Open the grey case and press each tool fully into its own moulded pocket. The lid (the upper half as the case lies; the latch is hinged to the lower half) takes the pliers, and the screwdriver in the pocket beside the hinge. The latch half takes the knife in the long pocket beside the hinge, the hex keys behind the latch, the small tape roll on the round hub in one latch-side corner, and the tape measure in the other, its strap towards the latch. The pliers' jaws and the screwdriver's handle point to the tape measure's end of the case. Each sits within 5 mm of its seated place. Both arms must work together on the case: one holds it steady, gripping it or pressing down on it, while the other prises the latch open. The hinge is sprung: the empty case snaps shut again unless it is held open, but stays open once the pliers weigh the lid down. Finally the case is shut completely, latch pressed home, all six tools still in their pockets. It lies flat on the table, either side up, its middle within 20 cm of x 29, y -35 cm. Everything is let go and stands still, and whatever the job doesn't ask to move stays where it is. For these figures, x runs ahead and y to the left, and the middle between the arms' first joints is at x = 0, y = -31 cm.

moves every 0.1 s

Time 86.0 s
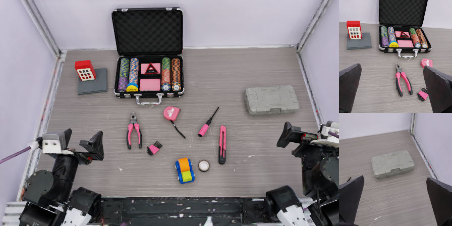C560 R587667337521505598598501479092 L433670336513497599598484487093

R493503512
R486505524
R473513542497500501500
R471516552494505502500
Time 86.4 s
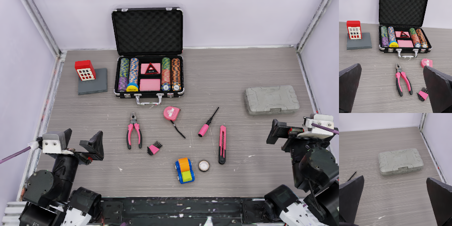C560 R580672344515511598599497486092 L433670336513497599598484487093

R470523544485507506460
R465529532477505509460
R465531515471504512465
R469529504467505514492
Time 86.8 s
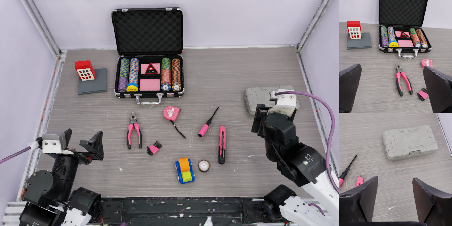C560 R568685356517540590598492484048 L433670336513497599598484487093

R470535496463504514495
R469542492460502513500
R469546489458501512500
R469546489457502512500
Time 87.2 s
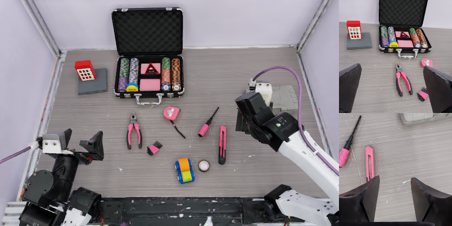C560 R558701356514575565599493487046 L433670336513497599598484487093

R468542489457502512500
R465539491457502512500
R465539491457501512500
R465538490456501512500
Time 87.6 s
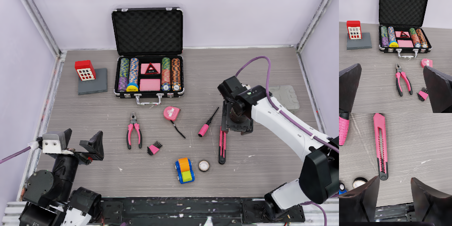C560 R548717356508597524599495489046 L433670336513497599598484487093

R474536490467501510500
R482533491477501508500
R492517491488501505500
R496504495495501504500
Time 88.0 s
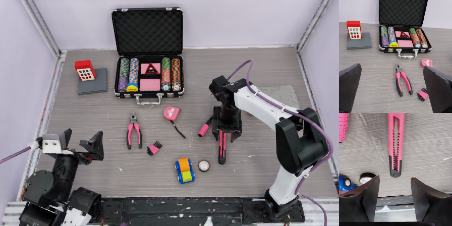C560 R542728354502600500599498489046 L433670336513497599598484487093

R500498498498501502500
R502497498
R504498498
R504498499
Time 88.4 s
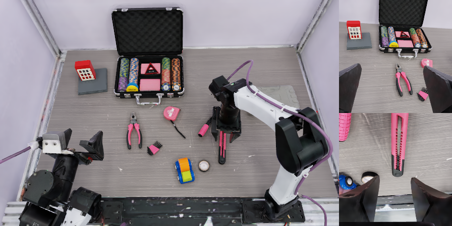C560 R541728353500600499599500489046 L433670336513497599598484487093

R504498499
R504498498
R502498498
R502498497
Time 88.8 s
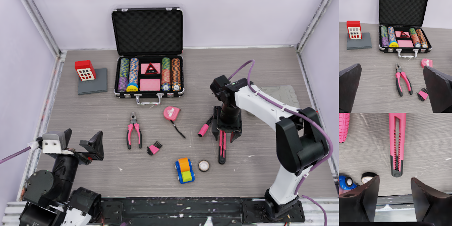C560 R542728354500600499599500488046 L433670336513497599598484487093

R501498497
R501498498
R501498499
hold
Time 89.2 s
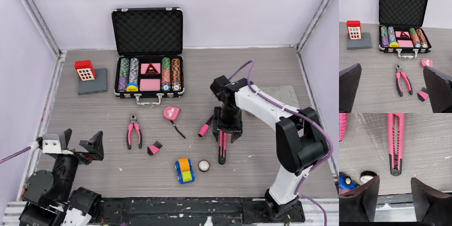C560 R542728353501600498599499488046 L433670336513497599598484487093

hold
hold
hold
hold
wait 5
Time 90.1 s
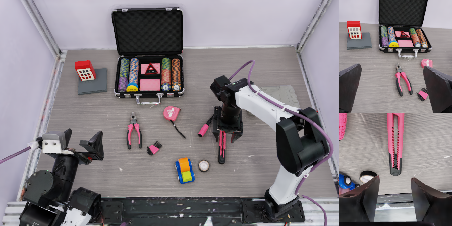C560 R542727353501600498599499488046 L433670336513497599598484487093

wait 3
R500513505
R501525510501501500500
R501538511
R501549509
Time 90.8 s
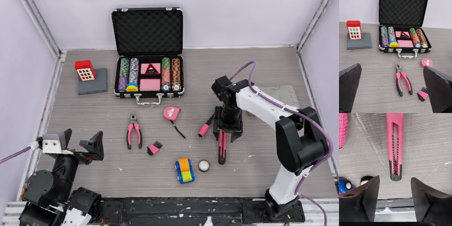C560 R543731355500600500599500487046 L433670336513497599598484487093

R500546505
R499536505
R498522506
R498515505
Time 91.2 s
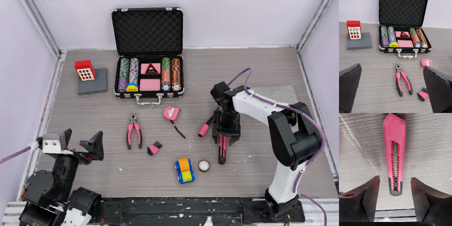C560 R542739356500600500599500487046 L433670336513497599598484487093

R500514502
R501514500
R501513498 L516504519
R502513498 L532508539
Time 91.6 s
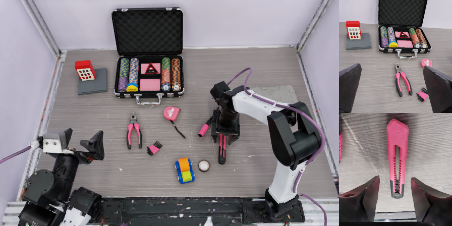C560 R542740356499600501599501487046 L436671337518498598597484482093

R502512497497500499465 L549515552496501502500
R501508499498500499465 L545516557494493504500
R500503500500500500475 L547510547492496504460
R500501501500500500488 L559508535489503503460
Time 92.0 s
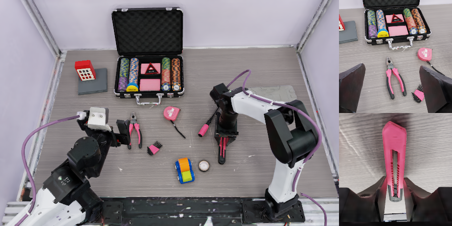C560 R543742356500600499599500487024 L453684353518518597598495482068

R500501501500500500488 L565510525484507503467
R500501501500500500488 L569507521481508503494
R501483500 L570512517478509504500
R501466500 L571522513473511507500
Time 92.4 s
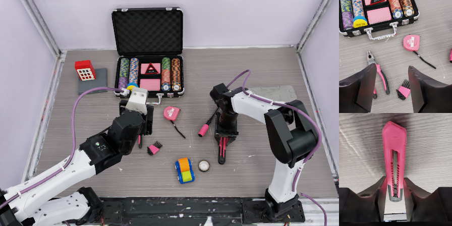C560 R543742355500600498599499487024 L474691362522542588597502475049

R519459497500503500490 L570531509470513509500
R536454495501505500490 L571532506468514510500
R558461490502508501490 L571536503467514511500
R570471483502508500490 L570537501466515513500
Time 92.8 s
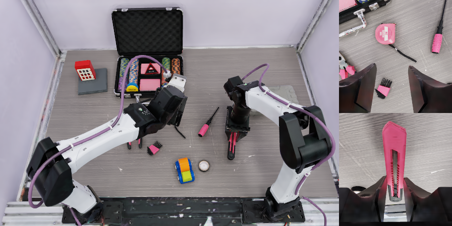C560 R554733357500600500598500479024 L497702369525569568593504463049

R575484474499507500490 L568539498465515514500
R574490473498506500490 L565539496464515515500
R573491477499505500490 L561540492464515516500
R572491479501504500490 L553534490467514515500
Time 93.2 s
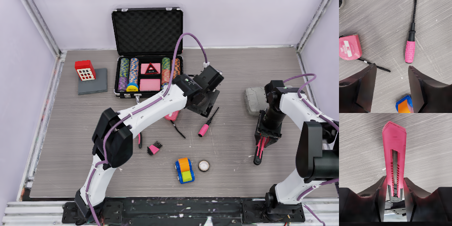C560 R579732350500600498594500466024 L522714377523588542587501451049

R547490485 L530530480471512514500
R546491484501499500490 L505531471478509512500
R551491485501500500490 L484533464482507512500
R552501485501501501490 L481519468488505510500
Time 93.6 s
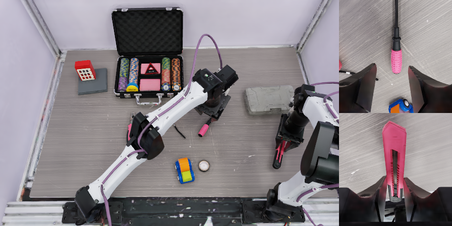C560 R597732346499600498591500460024 L527729375513597521584500446049

R548511487501502500490 L492502480494504504500
R524511495 L508479494502503495500
R508508500501495500490 L512471499504503492500
R500500502501496500490 L510475497503503494500
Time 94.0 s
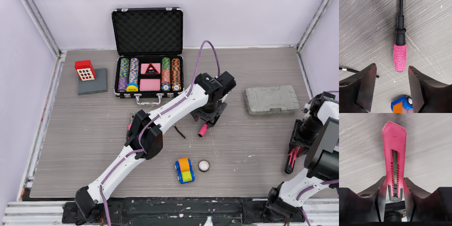C560 R606736343499600498591500458024 L525732373510598517584501445049

R500496503 L507476495502503495500
R499496501 L506479495502502496500
R498496501 L504484496502502497500
R498496501 L502492497
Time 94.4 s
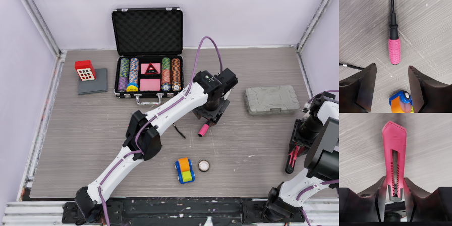C560 R606736343499600499591500459024 L527725371515597520582499443049

R498496501 L499502499
R498496501 L498508500
R498496501 L498510500
R499496501 L499508501
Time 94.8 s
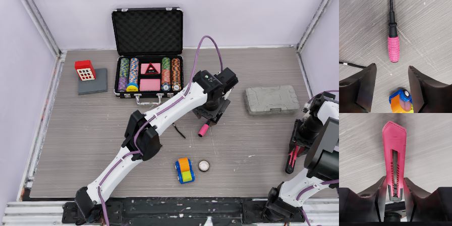C560 R606736343499600498591500459024 L527725371516597520582499443049

R500496501 L499507501
R500496501 L499507501
R501497502 L499507501
R501497502 L499507501
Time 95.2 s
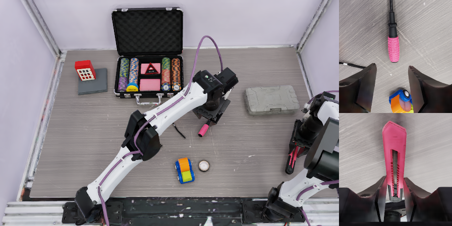C560 R606735342499600498591500459024 L527725371516597520582498443049

R501498503 L499507500
R501498502 L498507500
R501499502 L498506500
L499504501
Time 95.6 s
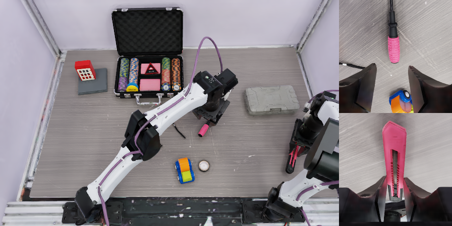C560 R606735343499600499591500459024 L527726371515597519582499443049

hold
hold
L500497501
L501494502
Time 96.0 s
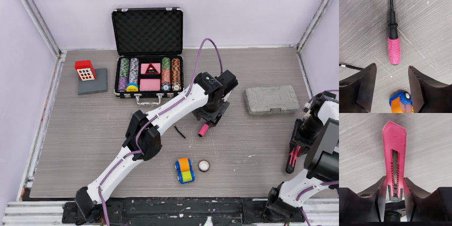C560 R606735343499600499591500459024 L527728371514597519582499443049

L501494502
L501494501
L499497500
L498499499
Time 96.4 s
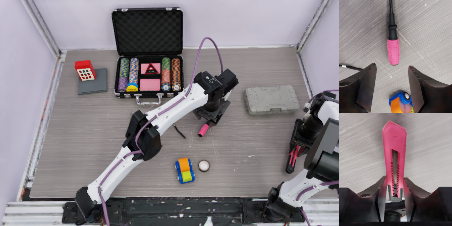C560 R606735343499600499591500459024 L527727371515597520582499443049

L498499499
R500512500 L500513500499499500500
R500523500 L502526502
R500526500 L502538502500498500500
R498528497 L505538505501498498500
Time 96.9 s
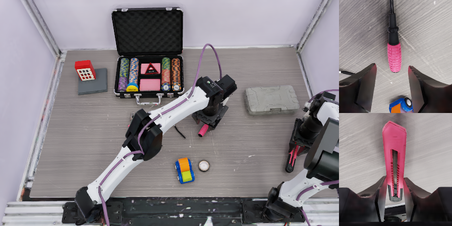C560 R607737344501600501591500459024 L526736370511598516582500443049

R497523495497500502490 L507528506503498496500
R497518495 L510513508504498494500
R497515494497500502490 L511502508504498494500
R496514492497500502490 L509497507503498495500
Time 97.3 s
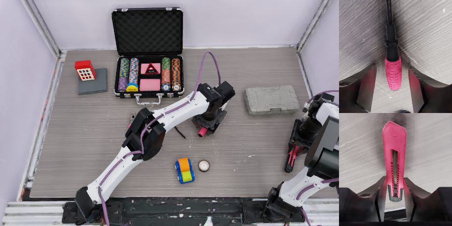C560 R607739345501600502591500459024 L527743371512598517582500443048

R496514492497500502490 L506497506502498496500
R496512492497500502490 L503498503502498498500
R498507495498500501517 L503498503501498498500
R499502499500500500517 L502498502
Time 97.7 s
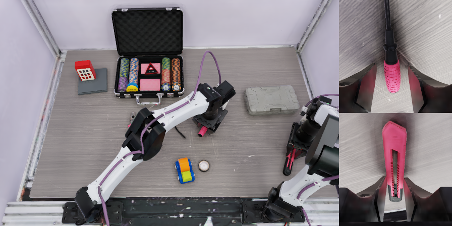C560 R606742343499600499591500459032 L527743371514597518582499443048

R499501500500500500515 L501498501
L501498500
L500498500
L500498500
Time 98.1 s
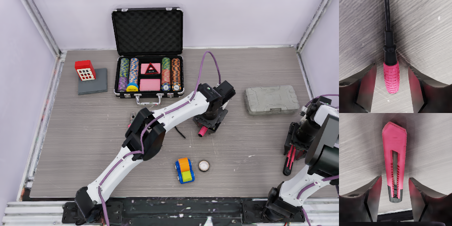C560 R606742343500600500591500459040 L528743371514597519583499444048

L500498500
R500479499 L500498500501500500462
R500458499 L500498500501500500462
R501441508501499500540 L499498500500500500473
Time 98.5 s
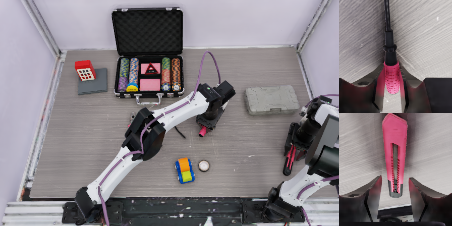C560 R606739342498600497591500459045 L528743371515597518583498444022

R504429519504499498540 L498498501501500501489
R504443541507498497533 L498498501500500501489
R502463556507498497506 L499498500500501501489
R502481569507498498500 L496480501500498501490
